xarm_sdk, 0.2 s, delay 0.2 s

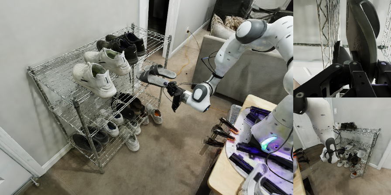R 641 -146 -81, 99 -13 -4, 4 0 100, 16. Camera 220 673 661, 42 -58 -70, -79 -61 4
arm.set_servo_cartesian([641.1, -145.6, -81.1, 92.4, 0.5, 82.7])
arm.set_gripper_position(159)

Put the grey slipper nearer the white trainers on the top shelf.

arm.set_servo_cartesian([551.4, -168.5, 15.8, 100.6, 1.9, 83.6])
arm.set_gripper_position(0)
